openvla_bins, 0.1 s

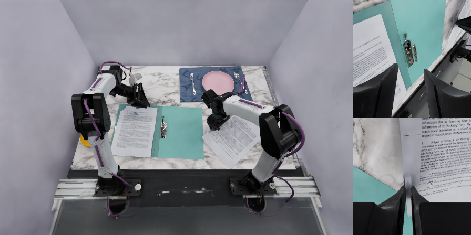R 192 55 897, 21 34 92, 64 67 -39, 8. L -160 -66 883, 75 25 62, 67 -22 -71, 39. Camera 852, 0 -49 -87

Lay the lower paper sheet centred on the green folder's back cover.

117 130 123 128 120 115 0 128 128 128 128 128 128 124
